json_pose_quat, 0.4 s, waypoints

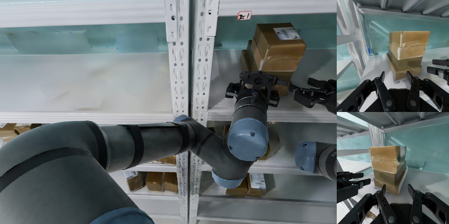R 558 -383 77, 88 38 -27, 40 -92 0, 70. L 562 -242 72, 91 -29 -29, -31 -95 0, 70. Camera 30 -30 514, 68 8 -73, 5 -100 -6
{"right": {"position": [0.558, -0.383, 0.077], "rotation": [0.124, -0.782, -0.161, -0.590], "gripper": 0.070}, "left": {"position": [0.562, -0.242, 0.072], "rotation": [0.092, 0.792, -0.124, 0.590], "gripper": 0.070}}

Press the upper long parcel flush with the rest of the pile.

{"right": {"position": [0.551, -0.382, 0.077], "rotation": [0.124, -0.781, -0.161, -0.590], "gripper": 0.087}, "left": {"position": [0.555, -0.241, 0.074], "rotation": [0.095, 0.789, -0.122, 0.594], "gripper": 0.088}}
